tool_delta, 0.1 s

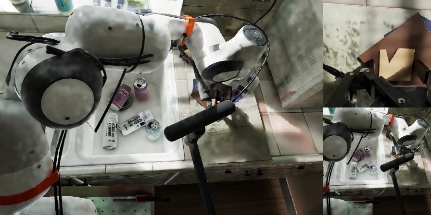R 281 717 384, 3 100 -2, -11 2 99, 70. Camera 740, 10 90 42, 99 -11 0

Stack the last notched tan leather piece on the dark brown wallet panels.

R499501501498500499501
